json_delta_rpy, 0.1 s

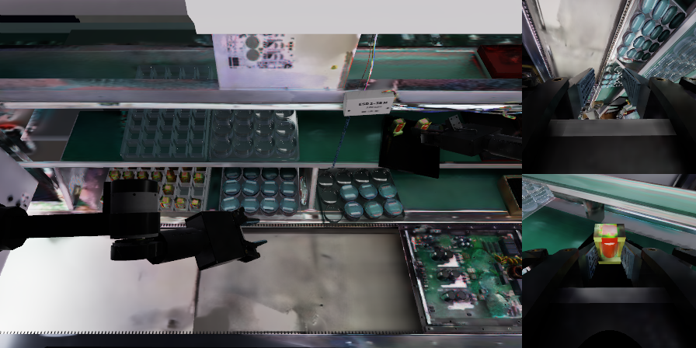R 682 -527 266, 71 30 -63, 41 -91 2, 31. L 344 -51 312, 40 -45 -80, 90 34 26, 41. Camera 58 -63 1016, 53 0 -85, 0 -100 0

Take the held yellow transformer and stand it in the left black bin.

{"right": {"position": {"x": 0.0, "y": -3.1, "z": 0.6}, "rotation": {"roll": -0.4, "pitch": -0.1, "yaw": -0.1}, "grip": 0.33}, "left": {"grip": 0.51}}
